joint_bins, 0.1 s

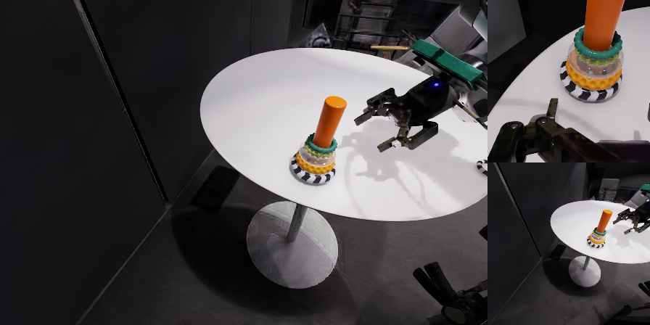R joints -11 26 4 -127 75 126 34, 546 103 93, 18 79 -59, 98 -21 1, 88. Camera 294 519 431, 62 -29 -73, -42 -91 0

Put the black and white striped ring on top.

125 128 125 127 124 125 125 255
